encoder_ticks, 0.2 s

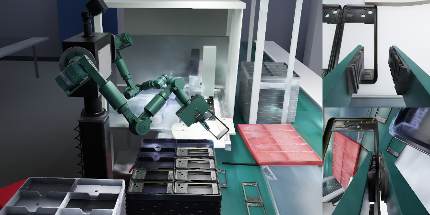R joints -54 81 71 -97 6 94 100, 581 -169 273, 59 12 -80, -71 -39 -59, 5. L joints 66 87 -65 -94 12 82 -40, 517 320 168, 65 0 -76, 0 -100 -1, 30. Camera 517 -1775 961, -10 93 -34, 99 10 0
1439,2972,2851,948,2122,3112,3185,5,2802,3034,1311,980,2187,2986,1596,30

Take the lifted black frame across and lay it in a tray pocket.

1449,2895,2788,880,2170,3147,3053,0,2802,3034,1311,980,2187,2986,1596,30
